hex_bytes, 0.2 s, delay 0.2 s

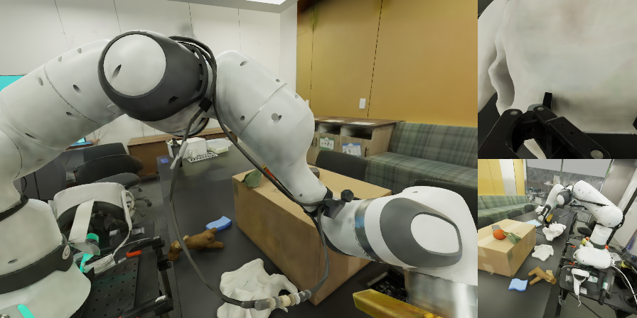R 228 445 95, -25 77 -58, -27 52 81, 75. Camera 596, -2 30 95, 100 7 0

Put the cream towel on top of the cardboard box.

800800800800800800258
